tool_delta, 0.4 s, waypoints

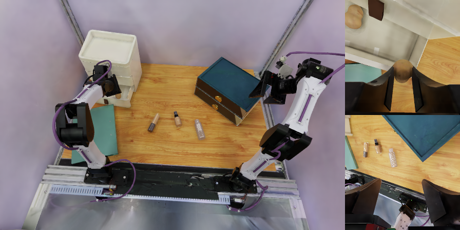R 392 647 475, -42 77 47, 88 48 1, 85. L -285 829 635, 4 74 67, 95 -24 20, 29. Camera 949, 2 86 51, 100 -3 0

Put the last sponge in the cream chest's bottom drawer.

R500500500500500500499 L550506522486539537489
